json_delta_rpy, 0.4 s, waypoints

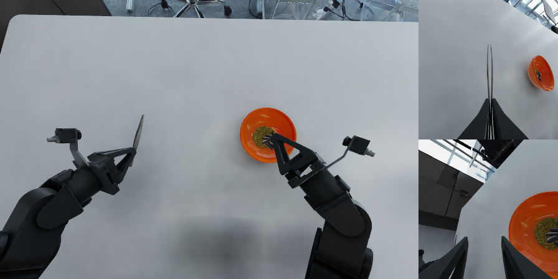R 431 -122 162, 82 50 -28, 6 -56 -83, 40. L 410 201 126, 62 -50 -60, -15 -83 53, 5. Camera 349 22 552, 21 1 -98, 1 -100 0

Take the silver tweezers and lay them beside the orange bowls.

{"right": {"position": {"x": 41.9, "y": 86.9, "z": -3.4}, "rotation": {"roll": 26.7, "pitch": 3.8, "yaw": 12.4}}, "left": {"position": {"x": 44.8, "y": -75.2, "z": 14.3}, "rotation": {"roll": -29.1, "pitch": 5.3, "yaw": 0.2}, "grip": 0.00}}
